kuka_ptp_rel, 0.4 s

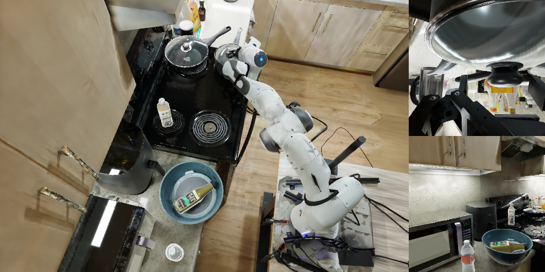R joints -43 67 -28 -53 56 166 -31, 480 -827 142, 40 -69 -60, 86 51 0, 72. Camera 425 314 1290, 9 -44 -89, -98 -19 -1

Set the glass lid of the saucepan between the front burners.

PTP_REL {A1 0.32, A2 -0.21, A3 -0.31, A4 -0.44, A5 0.39, A6 0.26, A7 -0.33}
GRIP(71.6)
